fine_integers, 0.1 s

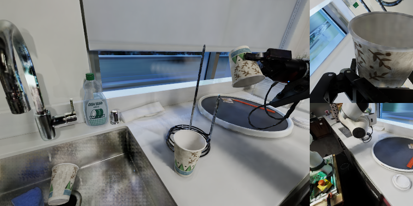R 548 82 299, 54 83 8, -67 37 65, 70. Camera 228 513 352, 84 -36 -41, -38 -93 5
54789,8216,29874,-2370,16325,13424,7024

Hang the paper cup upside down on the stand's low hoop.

53661,12726,31039,-5492,13710,10546,7019
